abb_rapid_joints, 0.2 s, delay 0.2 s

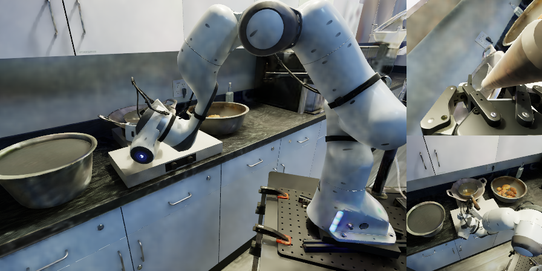R joints 12 38 -9 -107 -101 102 18, 686 -197 200, 34 -94 3, -56 -23 -80, 64. Camera 226 611 505, 27 -87 -40, -96 -29 -1
MoveAbsJ [12.2,38.0,-9.4,-106.7,-100.6,102.1,18.2], vmax, fine, tool0;
g_MoveTo 63.7;

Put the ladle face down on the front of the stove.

MoveAbsJ [7.7,36.6,-5.5,-100.9,-87.0,106.6,27.9], vmax, fine, tool0;
g_MoveTo 63.1;
